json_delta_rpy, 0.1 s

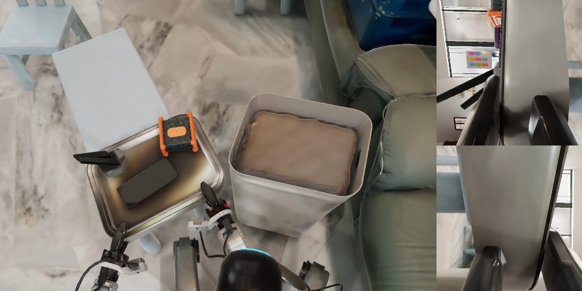R 349 156 495, 77 64 2, -3 0 100, 20. L 195 342 497, 100 -5 2, 2 1 -100, 14. Camera 2 7 1408, 47 13 -88, 18 -98 -5

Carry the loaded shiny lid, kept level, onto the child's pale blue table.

{"right": {"position": {"x": 0.2, "y": 0.4, "z": 0.4}, "grip": 0.00}, "left": {"rotation": {"roll": 0.1, "pitch": 0.0, "yaw": 0.1}, "grip": 0.00}}
